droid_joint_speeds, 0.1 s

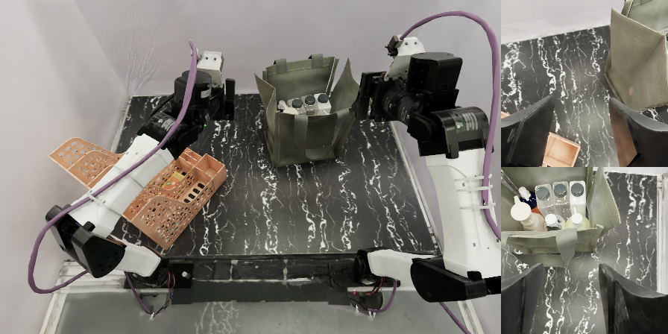R joints 8 73 101 -56 2 2, 323 -260 382, 87 9 -48, 10 -99 -1, 59. L joints -33 84 88 -25 -17 -9, 393 100 331, 91 -23 -34, -23 -97 3, 57. Camera -125 10 846, 51 2 -86, 0 -100 -2

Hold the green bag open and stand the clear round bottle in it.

[0.00, -0.04, 0.00, 0.02, -0.01, -0.02, 0.34, 0.00, 0.01, -0.01, 0.01, -0.02, 0.03, 0.36]
